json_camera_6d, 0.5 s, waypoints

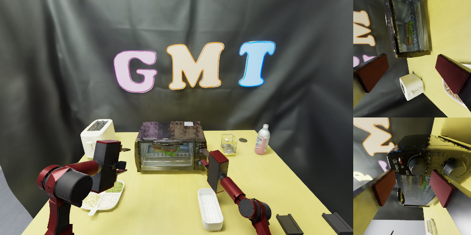R 129 182 785, -35 -38 86, 1 91 41, 55. L -207 169 669, 30 9 95, -15 99 -5, 75. Base. Camera 640, -1 -91 -41
{"right": {"position": [0.129, 0.182, 0.785], "rotation": [0.938, -0.153, 0.310, 0.012, 0.911, 0.412], "gripper": 0.055}, "left": {"position": [-0.207, 0.169, 0.669], "rotation": [0.943, 0.125, -0.310, -0.147, 0.988, -0.049], "gripper": 0.075}, "base": [0.000, 0.000, 0.000]}

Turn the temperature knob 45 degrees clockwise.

{"right": {"position": [0.128, 0.186, 0.711], "rotation": [0.938, -0.153, 0.310, 0.012, 0.911, 0.412], "gripper": 0.053}, "left": {"position": [-0.207, 0.169, 0.669], "rotation": [0.943, 0.124, -0.309, -0.146, 0.988, -0.049], "gripper": 0.075}, "base": [0.000, 0.000, -0.001]}
